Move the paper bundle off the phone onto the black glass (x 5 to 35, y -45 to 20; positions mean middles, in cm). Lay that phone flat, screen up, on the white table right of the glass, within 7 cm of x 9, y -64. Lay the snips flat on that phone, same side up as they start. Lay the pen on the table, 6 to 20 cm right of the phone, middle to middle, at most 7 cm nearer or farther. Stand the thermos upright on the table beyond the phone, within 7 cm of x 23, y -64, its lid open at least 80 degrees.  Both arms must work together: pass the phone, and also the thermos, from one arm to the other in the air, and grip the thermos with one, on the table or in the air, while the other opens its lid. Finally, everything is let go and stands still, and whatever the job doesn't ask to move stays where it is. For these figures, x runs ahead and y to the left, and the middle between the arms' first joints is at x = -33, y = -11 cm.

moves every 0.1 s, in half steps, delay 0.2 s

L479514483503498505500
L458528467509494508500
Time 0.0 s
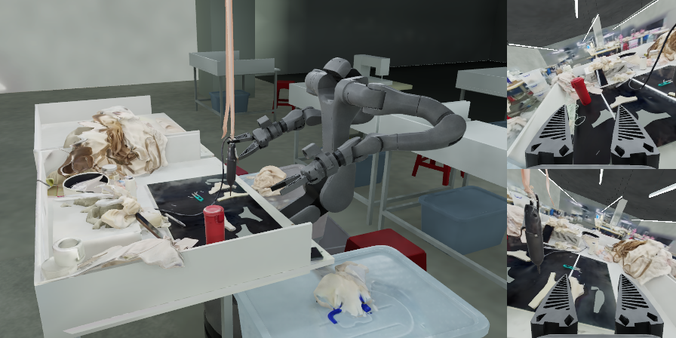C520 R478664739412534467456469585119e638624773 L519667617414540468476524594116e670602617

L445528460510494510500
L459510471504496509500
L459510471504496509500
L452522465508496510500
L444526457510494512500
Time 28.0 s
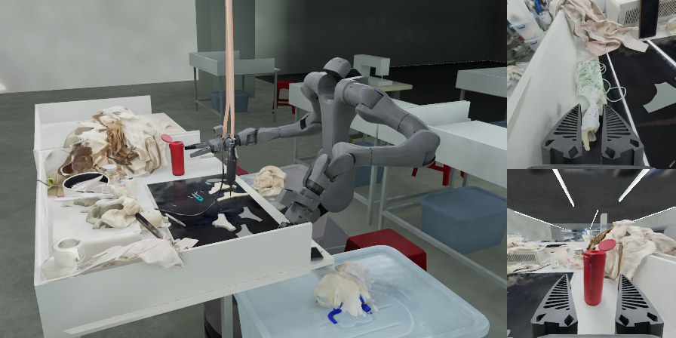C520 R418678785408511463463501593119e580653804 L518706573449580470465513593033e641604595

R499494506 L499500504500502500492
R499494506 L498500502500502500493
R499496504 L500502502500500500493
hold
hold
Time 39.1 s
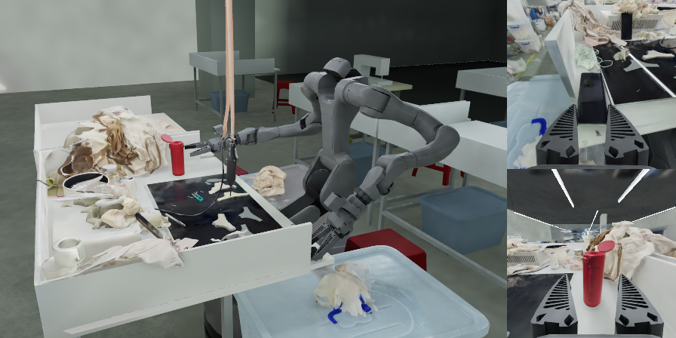C520 R417677786407511464464501593119e581653804 L550711584435574481471498596074e678613637

L500500498500500500460
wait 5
R529496508 L503470507
R557492518 L505442513
R571494521 L508434522
R568498506502496500500 L500444537498508500490
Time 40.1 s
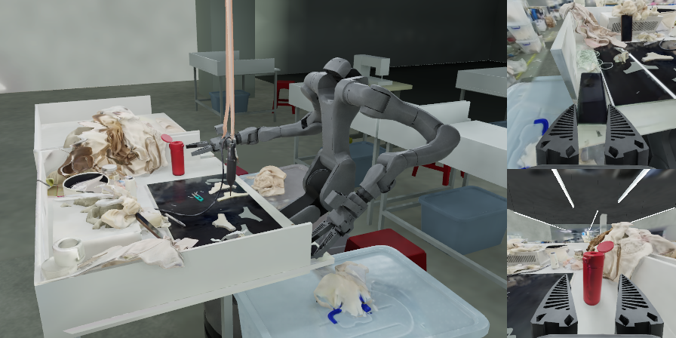C520 R422676788407511464464501593119e585651805 L550705584435573481471499596074e679611637

R565496493506492501500 L494450550496514501490
R561494490508490502500 L490454557496516501490
R559496474512486502481 L486456558493518503490
R557498455514480503481 L482458564493520503490
R551496452513480505492 L484462556493518503490e507488514
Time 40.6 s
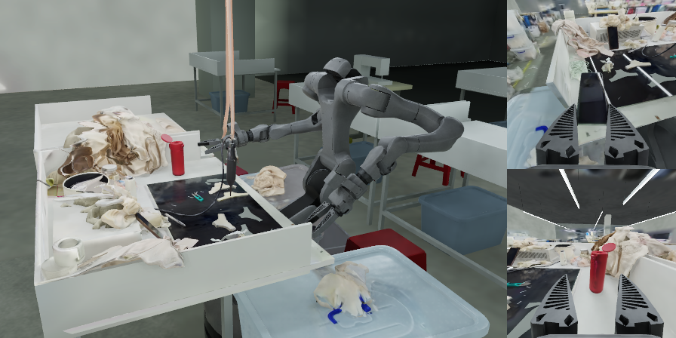C520 R438675786410511457457495590108e597646807 L548691595432572486481502598074e682604641

R549494453513480505500 L483472554493520503490e506494511
R552494448513480505500 L481480551491520504490
R550494449515480505500 L479484553491520504490
R550494449515480505500 L479490553493524505490
R550494447515478505500 L479496553491526506490e498502498
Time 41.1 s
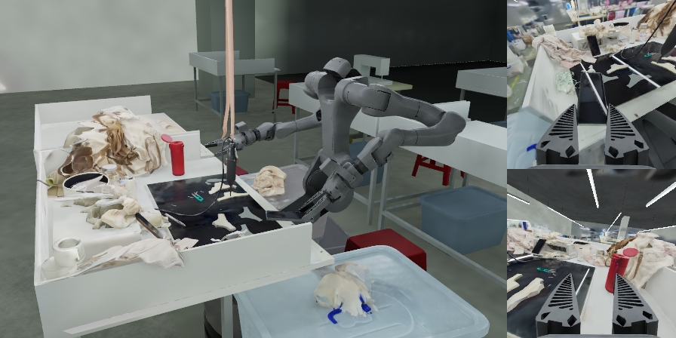C520 R452674774419514443442483579099e603641810 L543685607428569492498509600074e684600642

R550494447513480505500 L481500551491524506490e498510502
R550494449515480505500e518486504 L478498548492522507490
R552494448515478505500 L475498550491524506490
R548492449513480505500 L479500549491524506490
R548494449513480505500 L479500551491524506490e493518492
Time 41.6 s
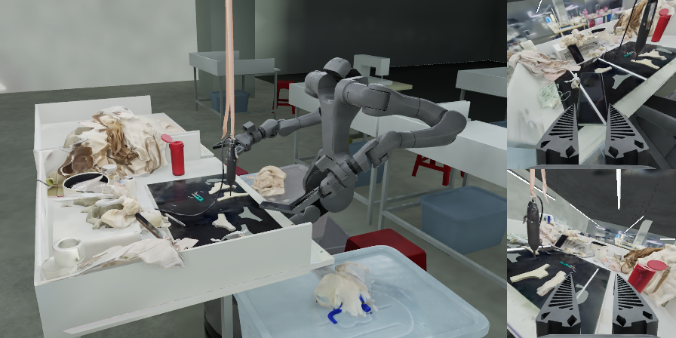C520 R465674761430519431429471564099e607636812 L537685619425566502518517597074e683600640

R552494446515478505500 L479502551491526506490e491526492
R550494447515480505500 L474496546492524509490
R550494447516480503500 L476496546490524508490
R552494446516478503500 L475496550491524506490
R552498450514478503500 L477498550491524506490e484524478
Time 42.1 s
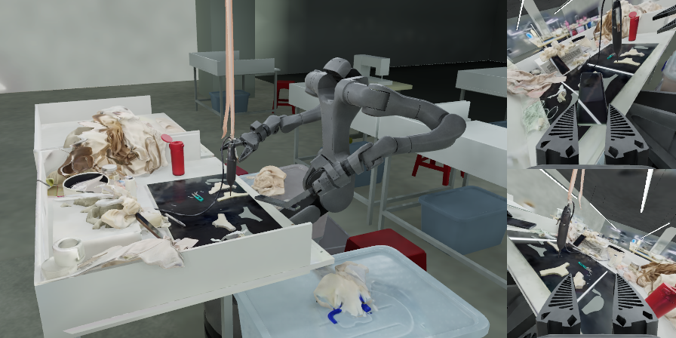C520 R478672748442526423421460546099e610631815 L531685630423563513537526589074e681603635

R550498449513480505500 L477498550491526506490e482528480
R550496445515478505500 L473496550490524508490
R548494447515478505500 L474496548490524508490
R544500446515480505500 L476496548490524508490
R545504444516480503500 L477498550488526508490
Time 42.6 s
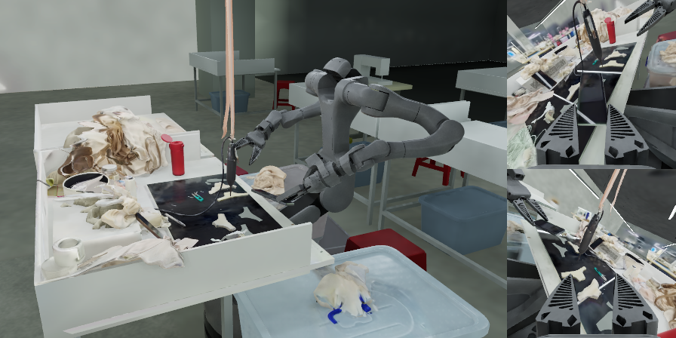C520 R491672736456534417416452525099e611627819 L525686642424560524553535577074e676607628

R542504446514480503500 L478496548491524506490
R541506443514480503500e484504509 L478496548491524506490
R539508439516478503500e478506510 L477498550488526508490
R535504440513480505500 L478498548490526508490
R536504438513480505500 L478498548491526506490
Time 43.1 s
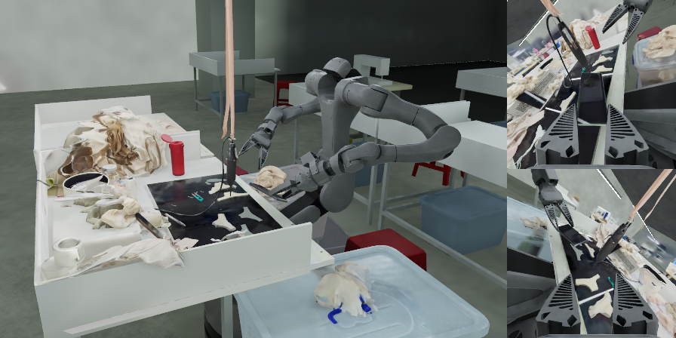C520 R501673723470544415415447502099e607625822 L519686654427559535565544561074e668610617

R536504438513480505500 L478498548489524506490
R532502443513480505500 L478496544490522508490
R520502463507488504500 L484496525495514505490
R514502470505490503500 L486496519495512505490
R514504470508490502500 L488498526495512505490
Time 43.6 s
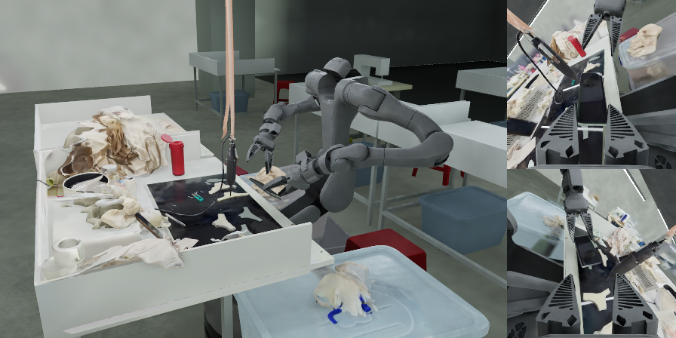C520 R510674710482552416418445484099e598626826 L514686665432559543573551545074e657612608

R514502470508490502500 L489496524495512505490
R513500476505492503500 L488494518495510503490
R510502482505494503500 L491496514495508503490
R507502485504496501500 L493498513498506502490
R507502487502496500500 L494498509498504502490
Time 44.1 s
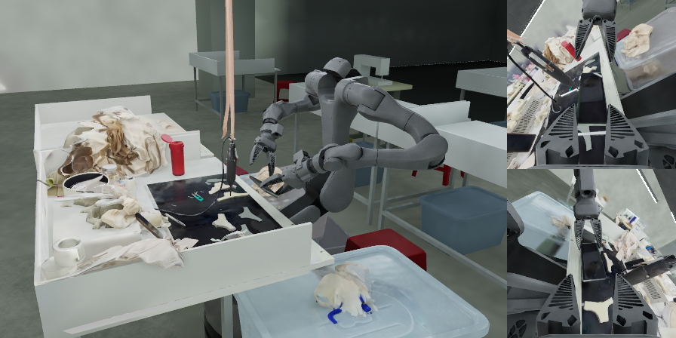C520 R513675705487556418421445475099e591626828 L512686670435559547576554537074e652613604

R506502489502496500500 L494498507498504502490
R504502491 L496498509
R504500491504498503500 L496500509500504502490
R504500491504496503500 L496498507500504502490
R504500491 L494496507
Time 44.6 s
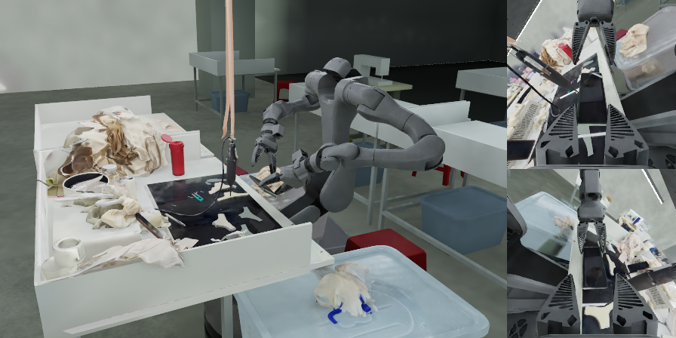C520 R514675703489558419422445471099e588627828 L511686672436560548577555534074e649613602

R501502494 L496496507
L497496504
L500496502
hold
hold
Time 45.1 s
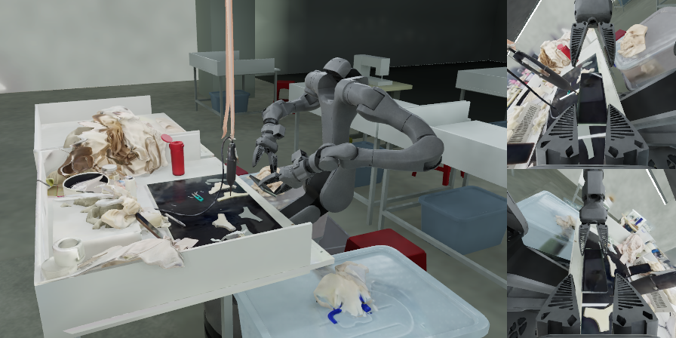C520 R515675702490558419422445470099e586627829 L510686672436559549577555533074e648613601

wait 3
R493514484
R489524473
R485524476
R488514487
R490512490
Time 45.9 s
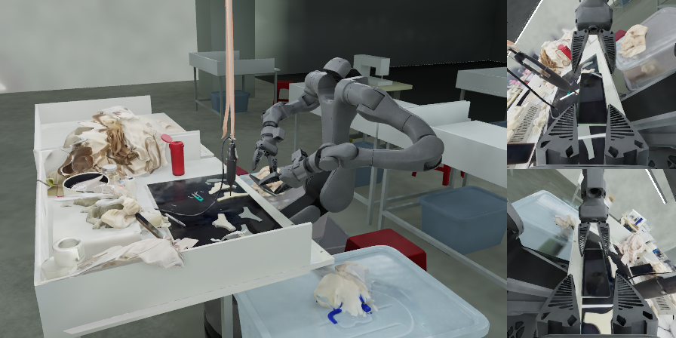C520 R514679697490558419422445470099e582628828 L510686673436559549576556533074e648613601

R490514488
R490512490
R489510492
R491510492
R493508494
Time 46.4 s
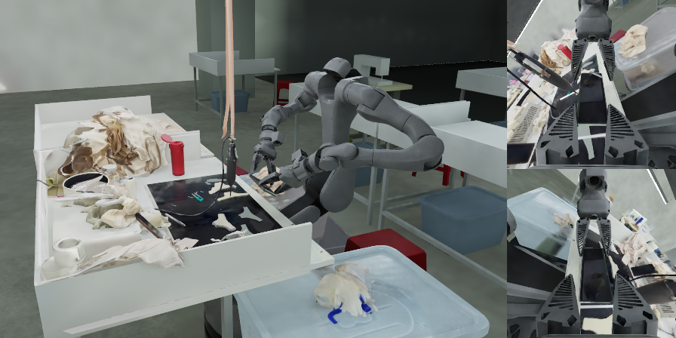C520 R513682694490558419422445470099e577629828 L510685673436559549576556533074e648613601

R493508494
R493508494
R493506496
R494506499
R496504499
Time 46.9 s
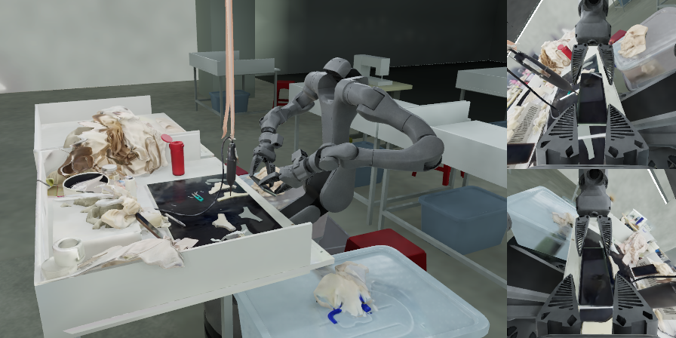C520 R512683692490558419422444470099e574630828 L510685673436559549576556533074e648613601

R496502501500502500460
R498502502500502500460
R500502502500500498460
R502502500500500498460
R502502500500500498460
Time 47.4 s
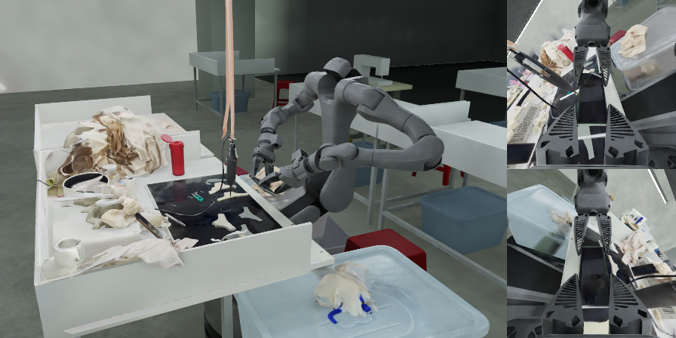C520 R511684692489558419423444470075e574630828 L510685673436559549576556533074e648613601

R502502500500500500460
hold
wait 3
L498500500498502502532
L498500500498502502532
L500500500500500500529
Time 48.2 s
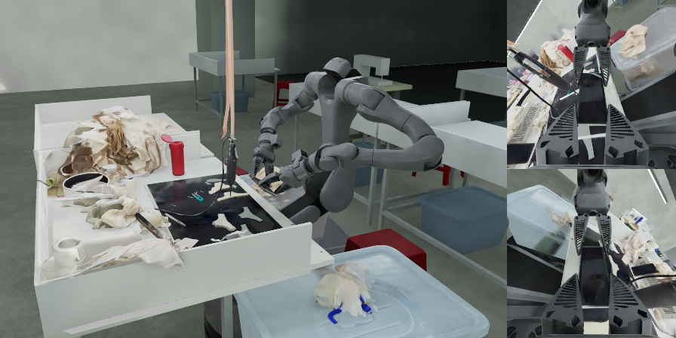C520 R511684692489558419422444470075e574630828 L510685673436559549576556532076e648613601

L500502498500500500508
hold
hold
hold
R490498529498504498490 L515490489
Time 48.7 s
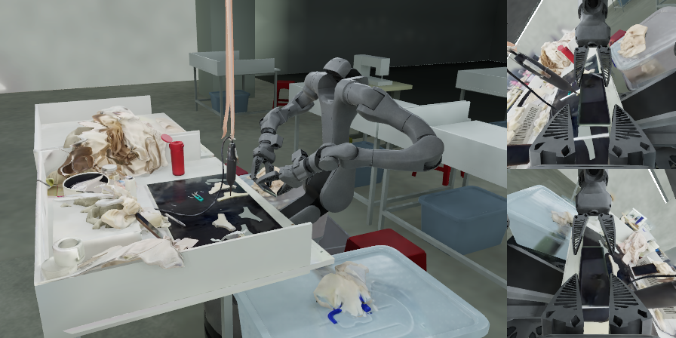C520 R512684692490558419422445470075e576630828 L510685673436559549576556532101e649612602

R482498557499510496490 L527476477
R486502568497512493490 L541474480
R497504542497506493490 L530486492
R495504544497506493490 L522488492503498496500
R486496558497508495490 L518480483503498496500
R484500568497512495490 L521478480
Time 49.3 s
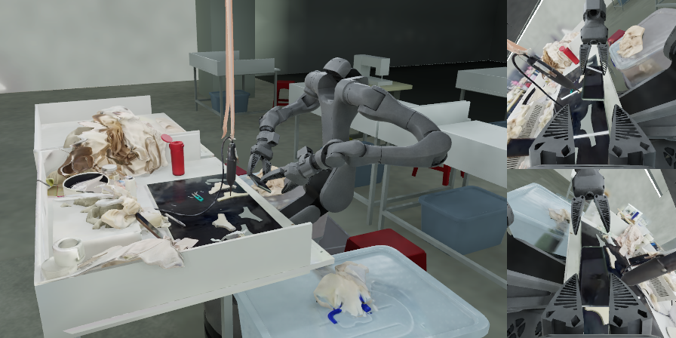C520 R507684705485558420419447476075e586628828 L515680666435559548576557532101e656610606

R491500541496508497490 L515486489
R491500543497508495490 L499494487505498495460
R484496558497510495490 L484492480506494491460
R480498567497512495490 L476490470504494493460
R489498541499506496490 L483494482501496496472
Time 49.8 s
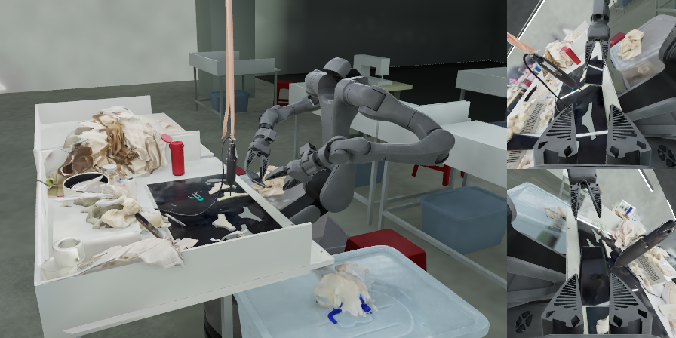C520 R503684719480557420415449485075e594626827 L516676662437560548577553535060e658609607

R485500540497510495490 L472498480501494494481
R476498554495516495490 L456498474506492491495
R475500558495516493490 L453498472504492491500
R472502555496520491490 L445496468504492491500e437482458
R463502560496526491490 L440494467506490489500
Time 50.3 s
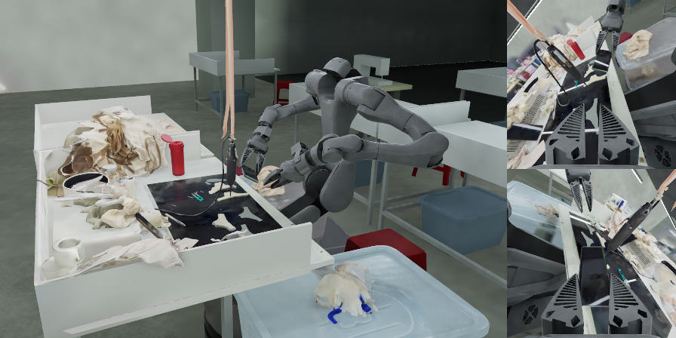C520 R498685732474556421412453495075e600624826 L509676656438563547578546541032e649608601

R470504547495522493490 L451496469502492490500
R468506546496524491490 L449496469502492492500
R460506555494530489490 L440496467506490489500
R468504544495522493490 L449494469504492493500
R468506544496524491490 L443492468499492494500
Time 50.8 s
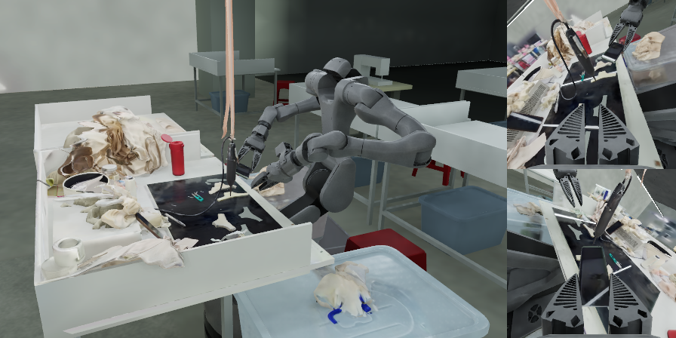C520 R490686744463556426409461516075e605624824 L497677650441566547579535550032e634604593

R458506554494530489490 L438502475504490489500e429494479
R467502540495522493490e507514487 L445492470501492494500e451518488
R465500542495522493490e505516487 L431476477502492498500
R458502553494530491490 L428498483504490493500
R465500542495524493490 L434480476500490498500e448534495
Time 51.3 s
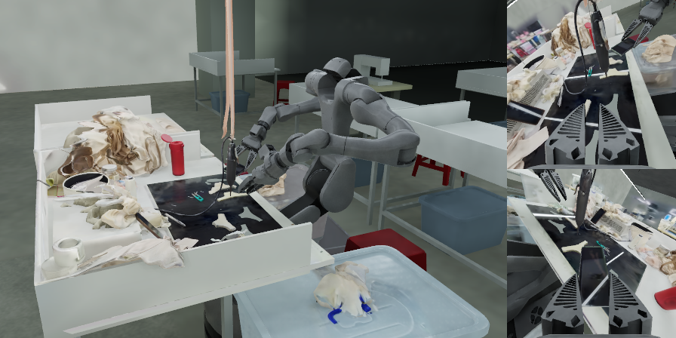C520 R483688754453557432412470536074e607626821 L487681646445570546579525556032e619603588

R467500540495522493490 L430476483502490498500e447546501
R457500550494528491490 L431504496508490491500
R465500540495522493490 L440492493505492497500
R465500540495522493490 L439488491505492497500
R458502553494528491490 L436510493506492489500
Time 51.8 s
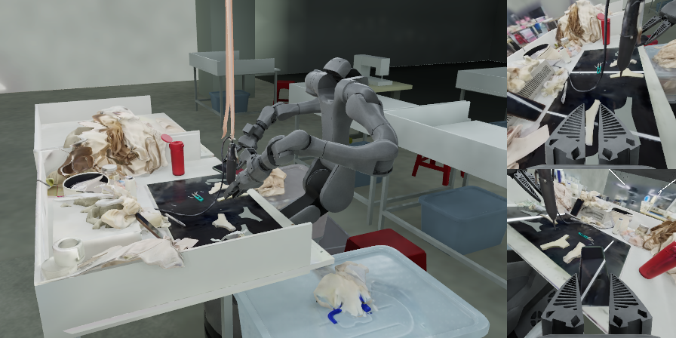C520 R475690765444559442420479556074e606629819 L472682642445572543575519563032e603611588

R467500542495522493490 L444500494506494493500
R465500542495524493490 L440494495505492495500
R458502553494530491490 L434508494506490491500
R465498540495522493490 L447502497506494493500
R465498540495522493490 L445500499506494493500
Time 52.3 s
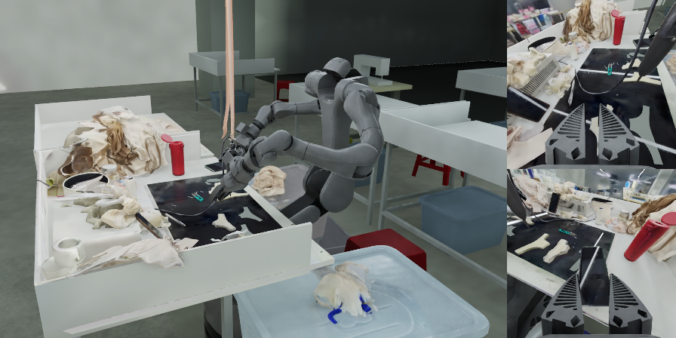C520 R466692777437562453433489574074e602633818 L459686640449575542571510569032e588614590

R458502553494528491490 L435510497506490491500
R465500542495522493490 L447502499506492493500
R463498541495522493490 L449506501503496495500
R457500550494528491490 L438518501504494493500
R463496539497522495490 L450508506505496497500
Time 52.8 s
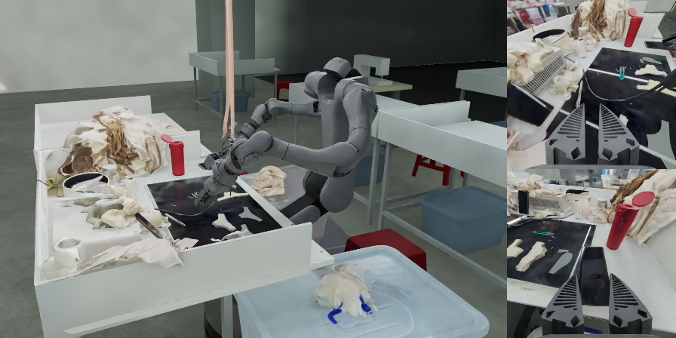C520 R459694787434566463449497586074e595639817 L447690639451577542567502574032e573615594

R470502526496514497490 L453508510
R477514524497514495490 L453520509500500498500
R479518522497514495490 L455518511
R486506507496506499490 L471504510
R494510499 L479504510
